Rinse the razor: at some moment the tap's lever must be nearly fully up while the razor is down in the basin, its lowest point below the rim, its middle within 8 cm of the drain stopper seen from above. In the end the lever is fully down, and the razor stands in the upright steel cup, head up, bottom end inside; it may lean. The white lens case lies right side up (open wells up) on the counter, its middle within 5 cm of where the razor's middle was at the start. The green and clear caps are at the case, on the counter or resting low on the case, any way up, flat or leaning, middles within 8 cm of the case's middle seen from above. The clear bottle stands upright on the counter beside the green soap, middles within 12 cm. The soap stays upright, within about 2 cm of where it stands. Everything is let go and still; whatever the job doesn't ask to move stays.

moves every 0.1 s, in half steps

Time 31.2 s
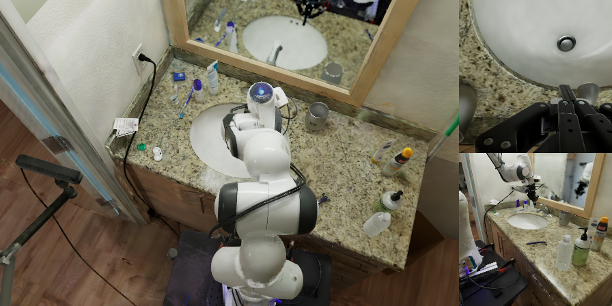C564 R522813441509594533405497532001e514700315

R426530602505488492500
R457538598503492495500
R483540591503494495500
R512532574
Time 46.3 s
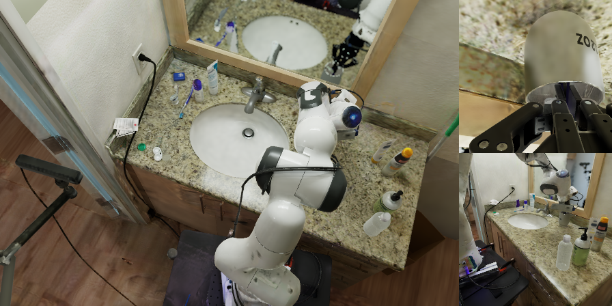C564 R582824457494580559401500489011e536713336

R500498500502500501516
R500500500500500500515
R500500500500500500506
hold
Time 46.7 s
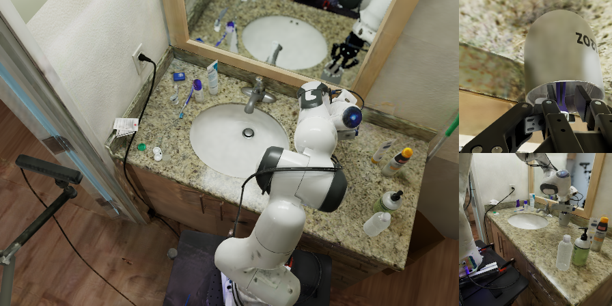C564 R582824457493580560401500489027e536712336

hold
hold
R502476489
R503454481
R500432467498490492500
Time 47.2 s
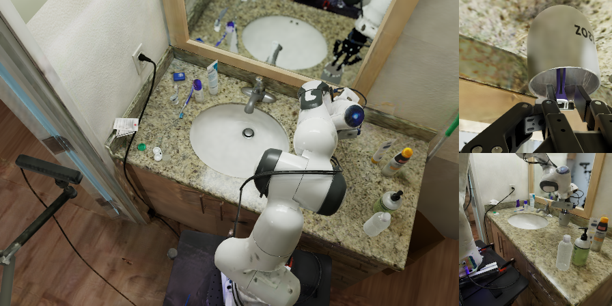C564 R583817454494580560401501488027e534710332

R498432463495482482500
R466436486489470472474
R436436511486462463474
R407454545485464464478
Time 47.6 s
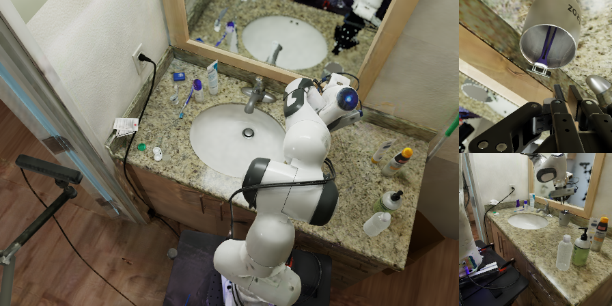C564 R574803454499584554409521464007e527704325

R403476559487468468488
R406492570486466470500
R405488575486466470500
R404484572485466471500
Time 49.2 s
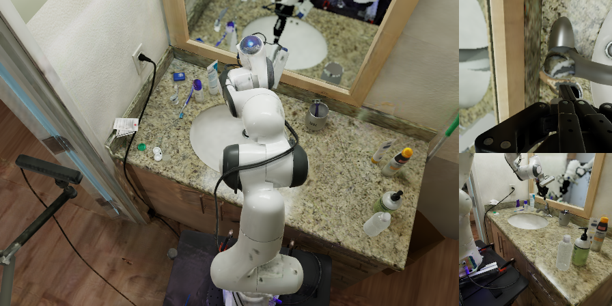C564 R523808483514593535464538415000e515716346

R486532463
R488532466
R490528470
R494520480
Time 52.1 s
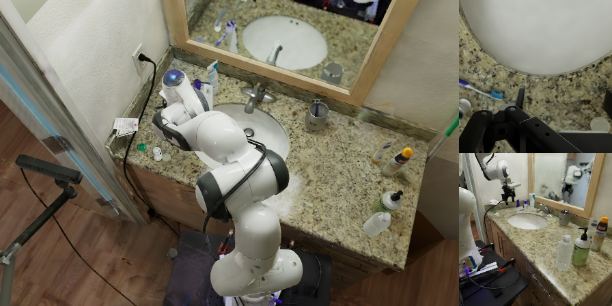C564 R457820436505599512500512401082e502706330

R386526449489484502500
R384528448491488504500
R388534453491486504500
R392540453491484504500
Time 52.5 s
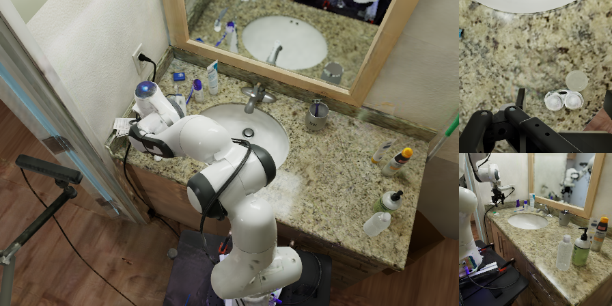C564 R433827424502600505511505401082e496709334

R421546468491486504500
R448546481492488502500
R481526497496494502500
R491506504
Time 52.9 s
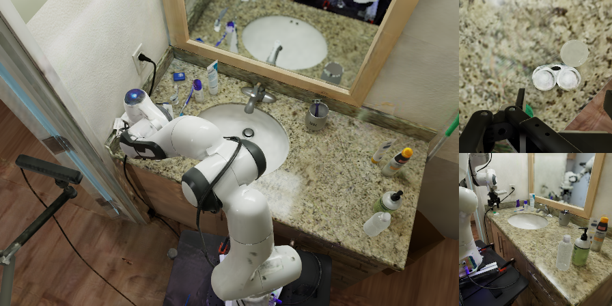C564 R421836419500600500520500402082e491715340

R499492502
R501496498
hold
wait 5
R502524501500498500500
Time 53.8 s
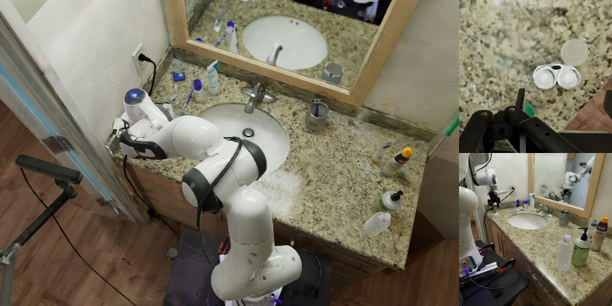C564 R421835419499600500520500402082e491715340

R503548502500494500500
R502564504
R501556506
R500534504
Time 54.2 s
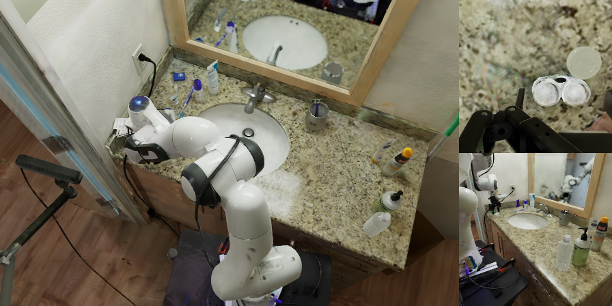C564 R421846419499600499522500402082e490719344

R501524503
R501514503
R501506503
R499502502501500498460
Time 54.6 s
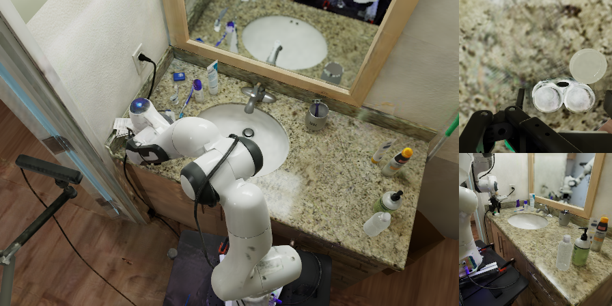C564 R421849419499600500522500402082e490720345

R501502503501500498460
R501502503501500498460
R501502503500500500460
R500504500498500499460
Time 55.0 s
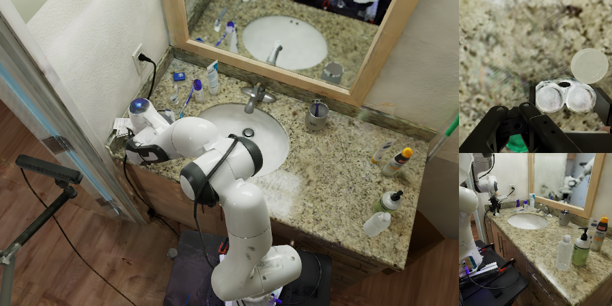C564 R421849419499600500522500402062e489720345

R500504500498500499460
R500482500500500500460
R500462500
R501444498
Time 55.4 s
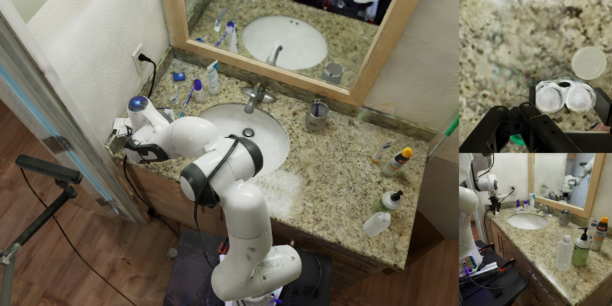C564 R421846420500600501522501402062e490719344

R502442494
R500470496
R501492498
hold
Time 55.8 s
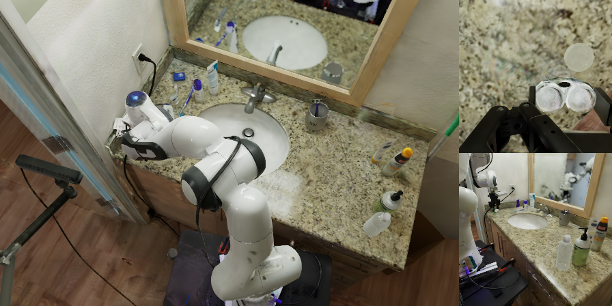C564 R421839419500600500522500402062e491716341

hold
R498496499
R499496497
hold
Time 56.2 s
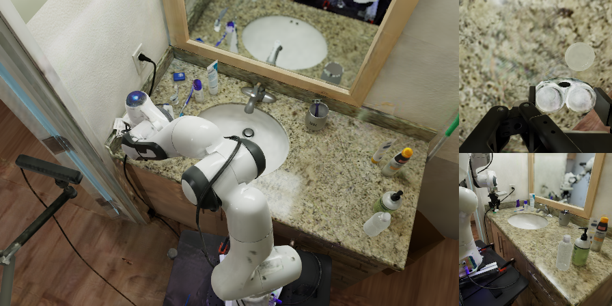C564 R421839420500600500522500402062e491716342

hold
hold
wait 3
R527494491500508500490
R555486480500514500490
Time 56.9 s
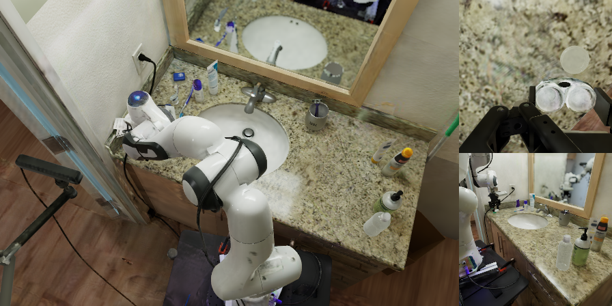C564 R425838418500600499518499402062e493714339

R593480469500522500490
R607480459500526500490
R616486455502528501490
R618490456502528501490
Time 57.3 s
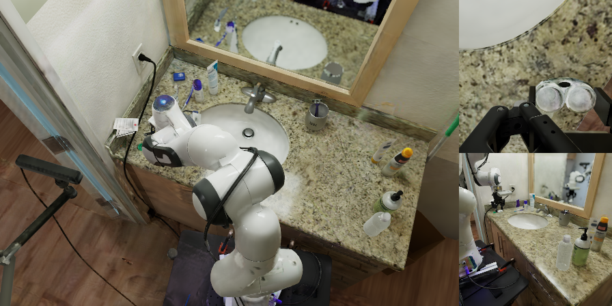C564 R447834410500600499499499400062e500705326

R618496456502528501490
R618498456502528501490
R618500456502528501490
R618500456502528501490
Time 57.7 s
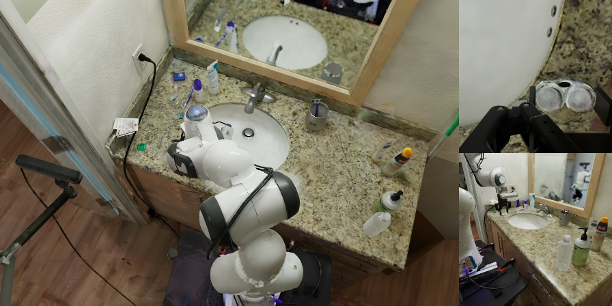C564 R469834402500600499480499402062e505699313

R617500458502528501490
R617502458502528501490
R617500458500528500490
R618500459500528500490
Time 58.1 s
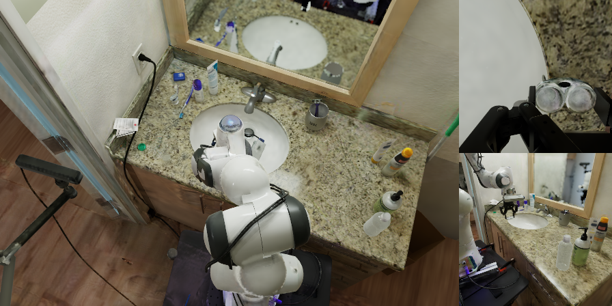C564 R498834392499600499456499410062e508697300

R618500459501528498490
R618500456503528499490
R618500459503528499490
R621500459500528500490
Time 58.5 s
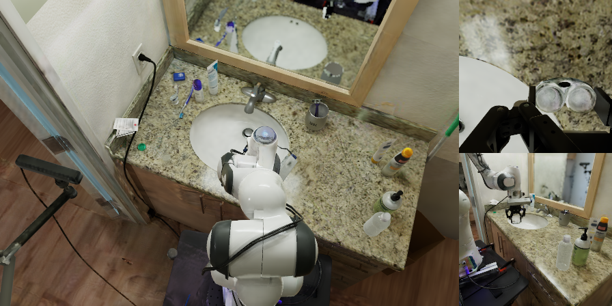C564 R519834384499600500440500420062e510696291

R622500461500528500490
R618500459500528500490
R619500457501526498490
R621502459499524497490
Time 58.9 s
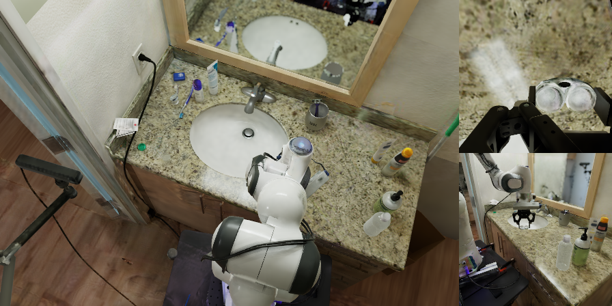C564 R548834373499600500422499437062e512696289

R621510459501524498490
R622516461500524500490
R606536468500524500490
R590548474498526499490
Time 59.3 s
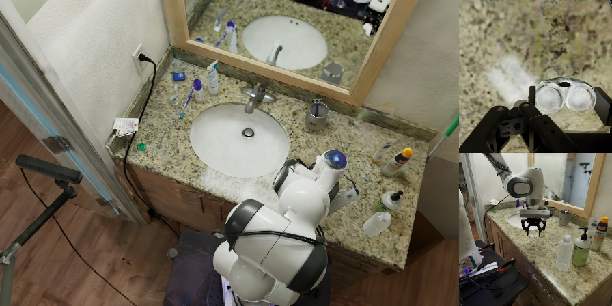C564 R570839365499600500412499453062e517696294

R547552490499514497490
R522544500
R501528506
R503524502
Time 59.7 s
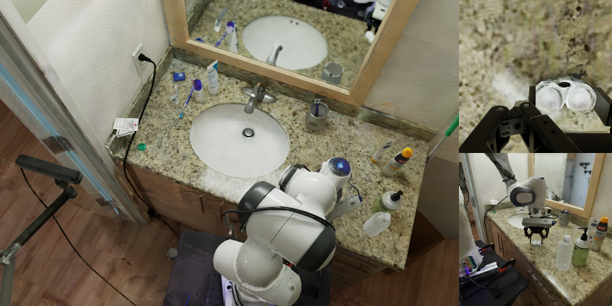C564 R575847364500600500410500456062e523697303

R503512502
R502504504
R501498503500500500517
R501498503500500500517
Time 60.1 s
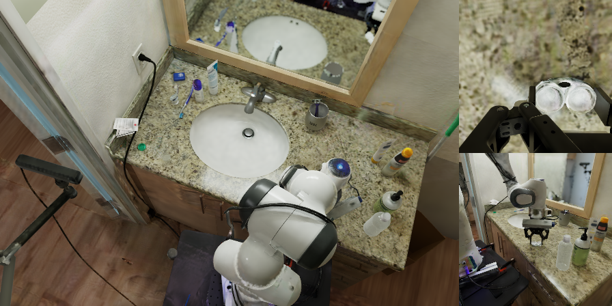C564 R575848364500600500410500456066e524698305

R501498503500500500517
R501498503500500500509
hold
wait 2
R500470500
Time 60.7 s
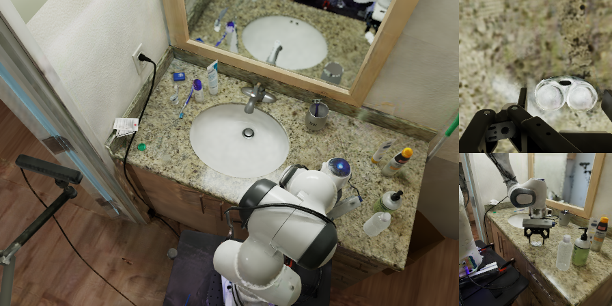C564 R575848364500600500410500456079e523698303

R500438500
R469414508500490500480
R437418517500480500480
R395452535500480500484
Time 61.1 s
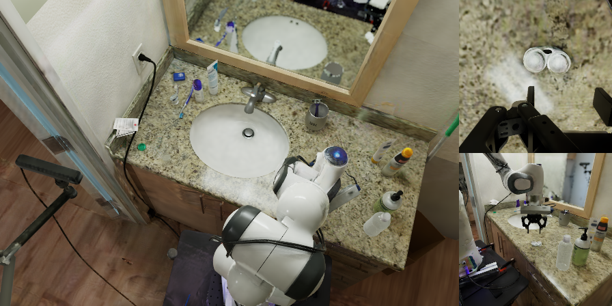C564 R566832368499600501414500448061e515696289

R380476540498486499494
R372496544498488499500
R374498545500488500500
R377498545502488501500
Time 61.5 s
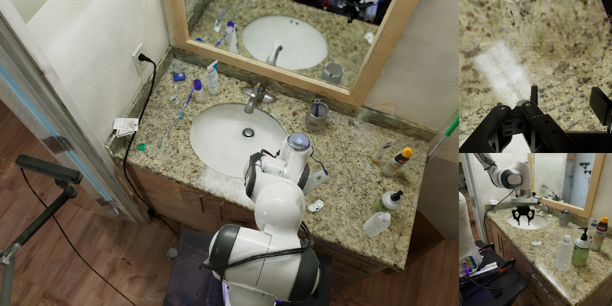C564 R540830377500600500420500440058e510696285

R376498542500486500500
R377498545500486500500
R376498547500486500500
R377500548500486500500
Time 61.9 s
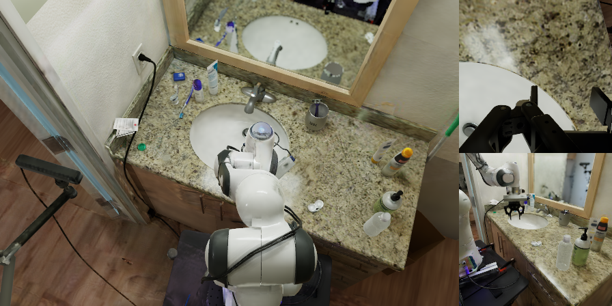C564 R513829386500600500428500431058e509696289

R376498547500486500500
R375500548500486500500
R376500549499486502500
R377500548498486499500
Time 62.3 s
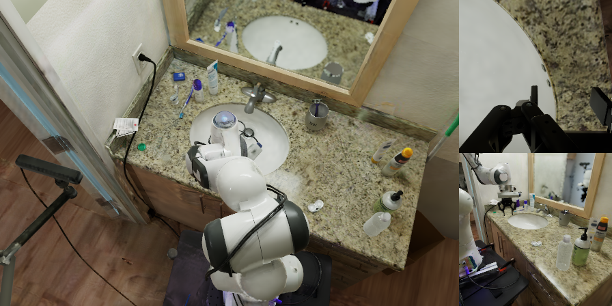C564 R487829395499600500436500423058e507697299

R377498548498486499500
R376498547498486499500
R377500548500486500500
R381500550500488500500
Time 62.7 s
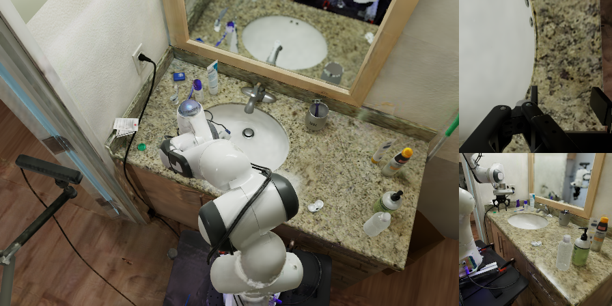C564 R464828403499600500443499418058e504699311

R376502549500490500500
R377506548498488499500
R379512549499488497500
R410528537499488497500
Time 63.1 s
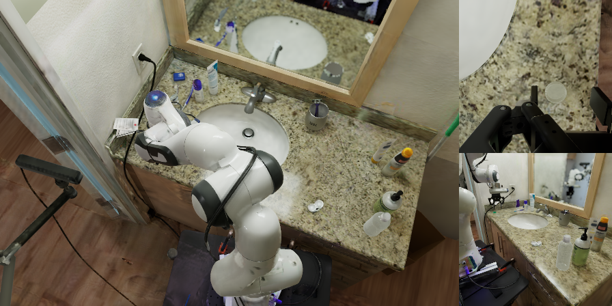C564 R438829412499600500451499413058e499705328

R437538529501490498500
R477528514
R492508509
R503496502
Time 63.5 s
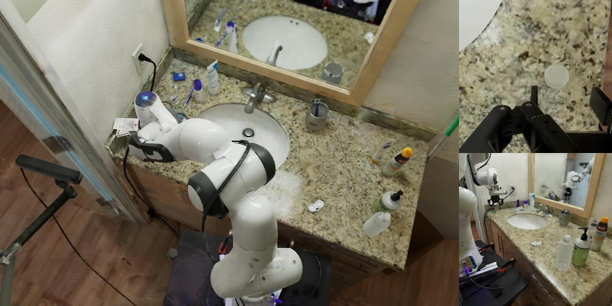C564 R430834416500600500455500411058e496710335

hold
hold
hold
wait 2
R499526502
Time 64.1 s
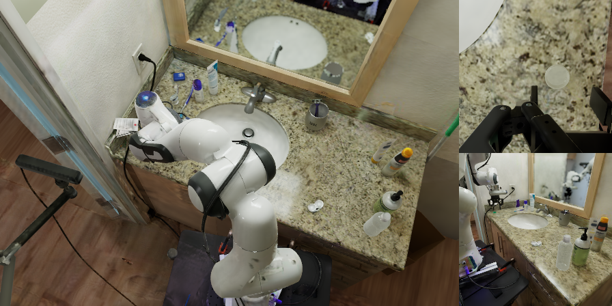C564 R430834416500600500455500411058e496710335

R497550501
R497562501
R499554502
R499532502
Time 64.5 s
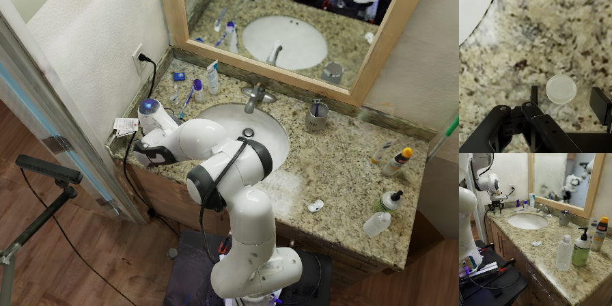C564 R430845416500600500455500411058e494714340

R499526502
R499512502
hold
R500498500500500500460
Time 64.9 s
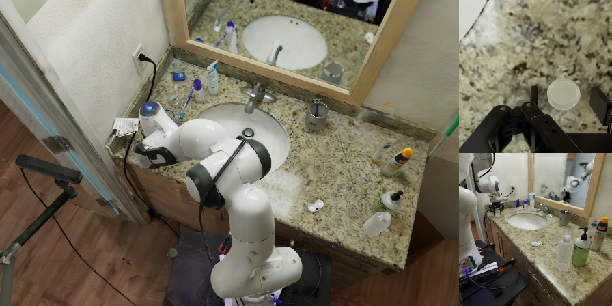C564 R430848416499600500455500411057e494715342

R500498500500500500460
R501500498500500500460
R501500498500500500460
R501502498500500500466
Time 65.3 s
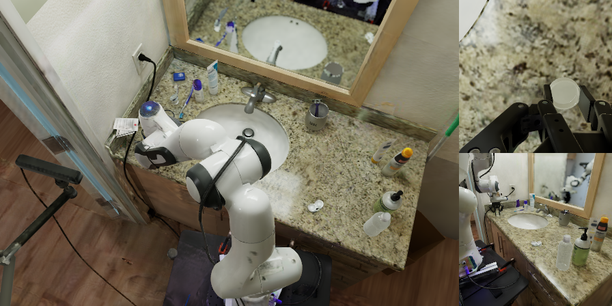C564 R430848416500600500455500411033e494715342

R500502500500500500468
R500482500500500500467
R500460500500500500468
R500444500
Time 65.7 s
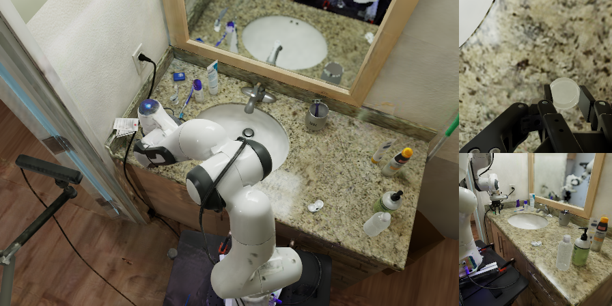C564 R430844416500600501455501411033e494714340

R499446497
R498474499
R500494500
R498504499
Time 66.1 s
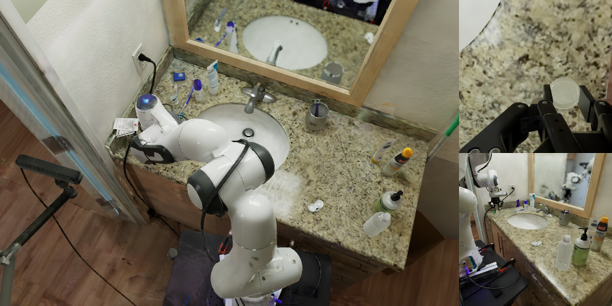C564 R430838416500600500455500411033e495711337

hold
hold
hold
hold
hold
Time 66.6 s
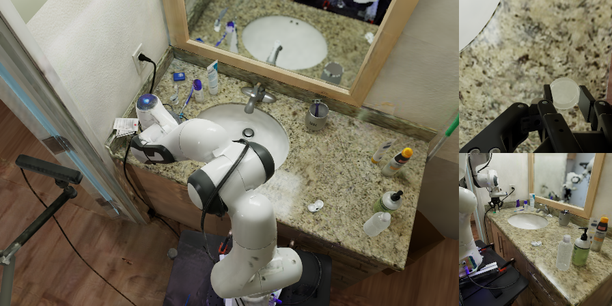C564 R430838416500600500455500411033e495711337

hold
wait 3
R530492490500506500490
R560484481500510500490
R603476468500516500490
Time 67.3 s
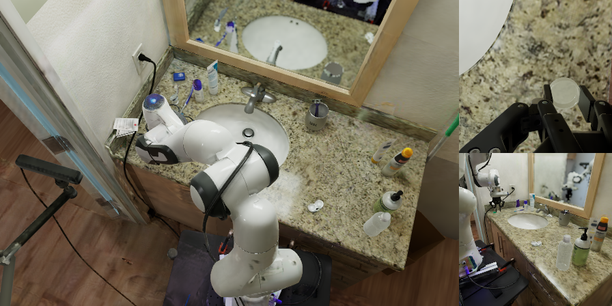C564 R438836414500600500450500413033e498708332

R616476460500520500490
R627484457500522500490
R627490457502520501490
R628498456502520501490
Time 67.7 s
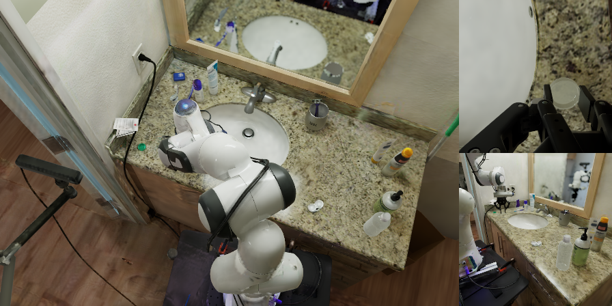C564 R461833407500600499438499421033e504701319

R628500456502520501490
R625500456500520500490
R626500459500522500490
R626500459502522501490
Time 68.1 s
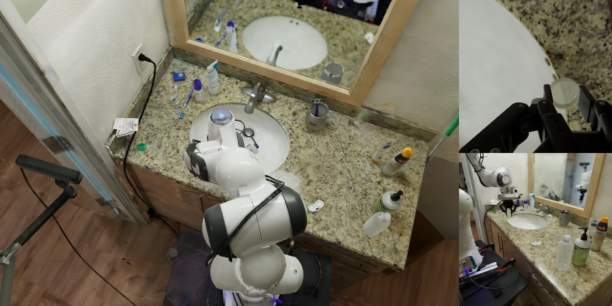C564 R491833397500600500425499434033e507697304

R627500457502520501490
R625500456502520501490
R626498459500522500490
R626500459500522500490
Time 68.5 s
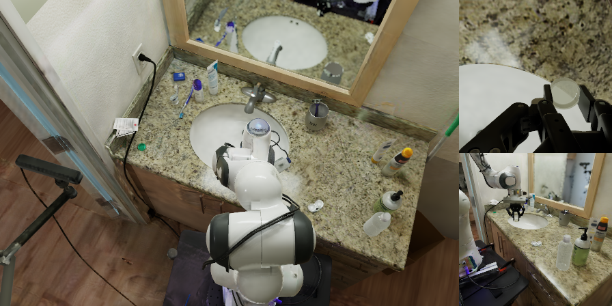C564 R514833390499600500416499445033e510696296

R627500457500520500490
R627500457501518498490
R626500459501518498490
R626508459500518500490
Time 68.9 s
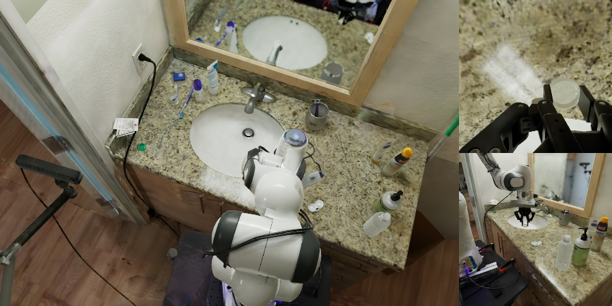C564 R544833380499600501408499460033e513696293

R626514459500518500490
R614532466498520499490
R599546471498520499490
R555552485500510500490
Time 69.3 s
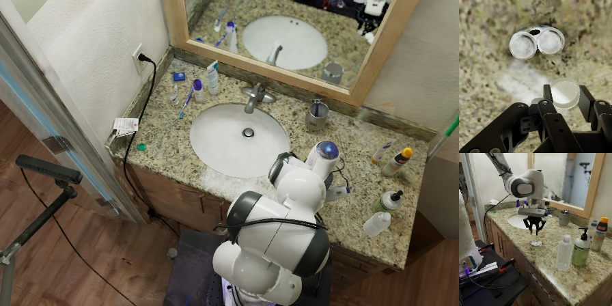C564 R566841373499600500404499473033e519697300

R525548494
R498532503
R499524502
R500510500
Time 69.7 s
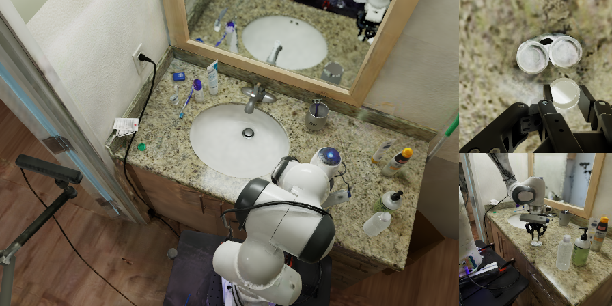C564 R568847373499600500404499474033e522698307

hold
R500498500500500500516
R500498500500500500516
R498498499500500500516
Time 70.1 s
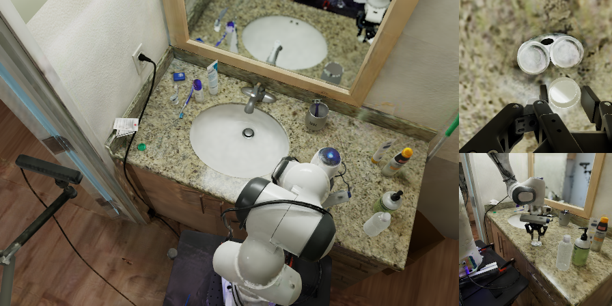C564 R568847373499600501404499474045e523698307

R498500499500500500508
hold
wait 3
R500468500
R500438500
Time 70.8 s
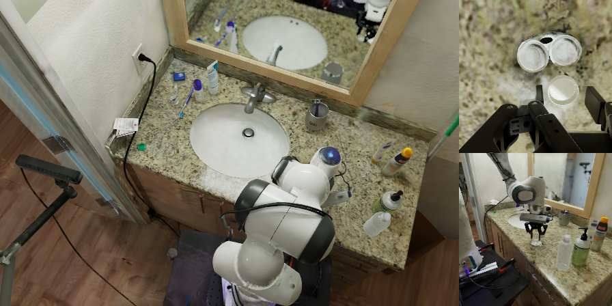C564 R568844373499600501404500474049e521697304

R467416510503486507508
R437420517505474515508
R396452533506476516505
R380476540506482513500
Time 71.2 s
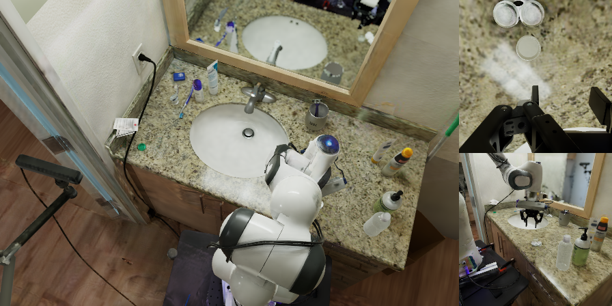C564 R556830377491600503408494461057e515696290

R369498542506482509500
R373502543508484510500
R379500541508484510500
R376500542507482511500
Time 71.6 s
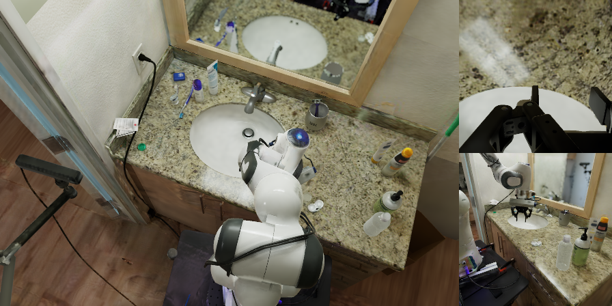C564 R526830386483598507416489447057e513696290

R375500544510480511500
R376502547510480511500
R377504545510482511500
R376502547510482511500
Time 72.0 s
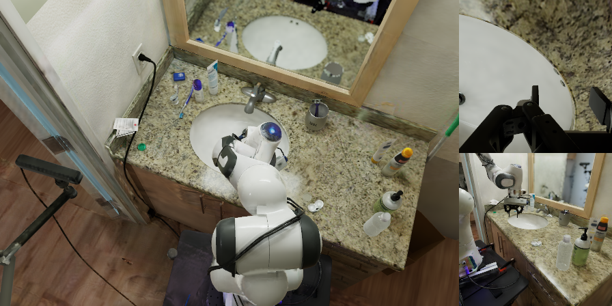C564 R503829394475596509425487436057e513696294

R376502547511482509500
R375502544511482509500
R374502545511482509500
R376502547511484509500
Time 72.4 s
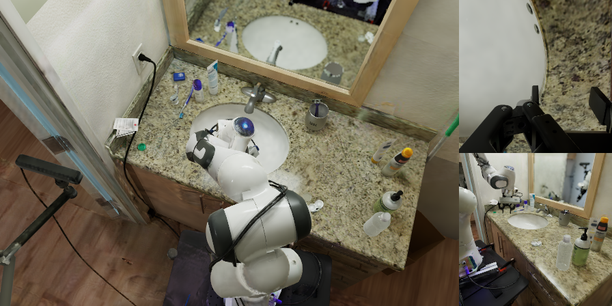C564 R473829404467593513437488424057e508697305

R376502547511484509500
R374504545512482510500
R376502547512482510500
R376502547514484509500
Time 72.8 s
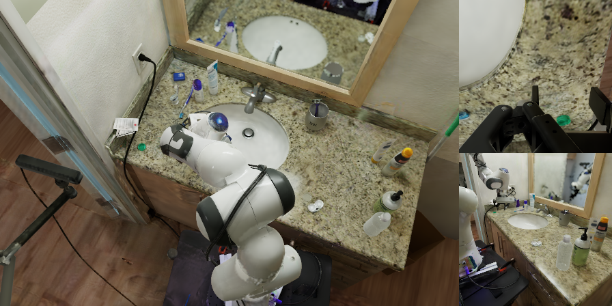C564 R450829411460590516447491416057e503700315

R375504548512486508500
R374506545510488506500
R377512548510488506500
R378514546512486508500
